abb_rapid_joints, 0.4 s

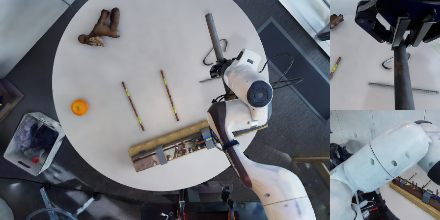R joints -20 58 29 -73 -28 143 -9, 821 23 149, 30 9 -95, 35 -94 2, 28. Camera 757 231 1100, -13 1 -99, 1 -100 -1
MoveAbsJ [-19.6,58.2,28.5,-72.7,-28.0,142.7,-8.5], vmax, fine, tool0;
g_MoveTo 27.6;

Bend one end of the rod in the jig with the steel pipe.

MoveAbsJ [-12.6,57.2,19.2,-74.0,-27.7,145.1,18.9], vmax, fine, tool0;
g_MoveTo 0.4;
